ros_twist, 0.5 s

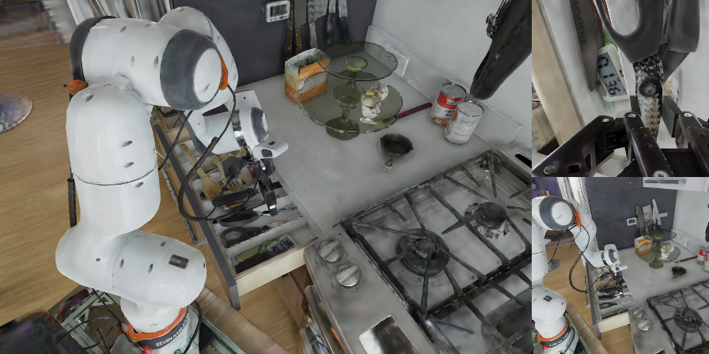R 408 12 -75, -22 -48 -85, 56 65 -52, 24. Camera -89 -359 779, 52 41 -75, 62 -78 0

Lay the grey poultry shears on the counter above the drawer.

twist: {linear: {x: -0.011, y: 0.004, z: 0.033}, angular: {x: 0.19, y: 0.39, z: 0.54}}
gripper: {position: 0.000}
